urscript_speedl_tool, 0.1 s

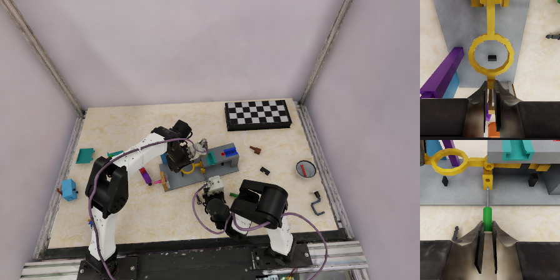R -6 949 405, -29 25 93, 96 0 30, 13. L -137 908 476, 21 97 8, 30 1 -95, 12. Camera 983, 0 83 56, 100 0 0

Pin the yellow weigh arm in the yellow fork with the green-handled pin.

speedl(in_tool([0.000, 0.000, 0.000, 0.00, 0.00, 0.00]), a=5) # right
rq_move(255) # right
speedl(in_tool([0.001, -0.005, 0.001, 0.00, 0.00, 0.00]), a=5) # left
rq_move(255) # left
